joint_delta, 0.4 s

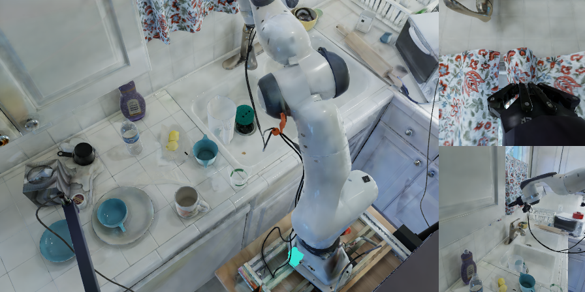R joints -3 31 -22 -83 85 156 -84, 823 -299 600, 89 -2 -46, 1 100 -1, 5. Camera -115 473 1461, 42 -33 -85, -61 -79 0

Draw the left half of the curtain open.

R563443524423519577485495
